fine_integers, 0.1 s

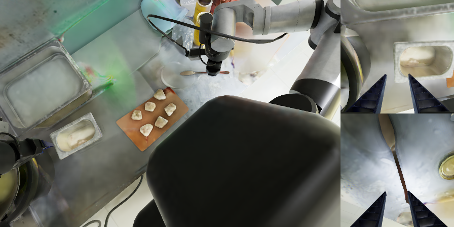R 273 -368 55, -4 -3 -100, 58 -82 0, 43. L 437 327 150, 14 -17 -97, -19 -97 15, 45. Camera 138 6 784, 16 -14 -98, -67 -75 0
27312,-36795,5520,29765,9457,-691,4344,43740,32699,14973,29577,-2670,2373,4466

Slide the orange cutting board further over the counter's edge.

29937,-31768,5816,30650,6031,-451,6392,43754,32695,14998,29589,-2682,2385,4390
